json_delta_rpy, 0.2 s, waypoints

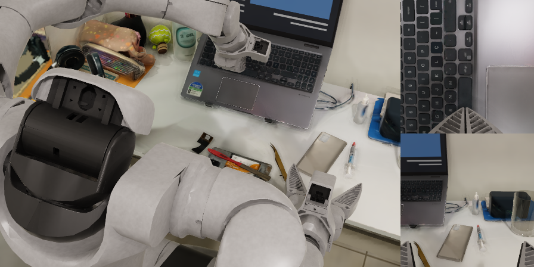R 360 -248 184, 94 3 -35, 2 -100 -1, 119. L 724 54 101, 57 1 -82, -82 -2 -57, 0. Camera -361 -288 1009, 64 27 -72, 39 -92 0

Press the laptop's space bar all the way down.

{"left": {"position": {"x": 9.8, "y": 4.3, "z": -8.3}, "rotation": {"roll": -0.2, "pitch": -1.1, "yaw": 0.4}}}
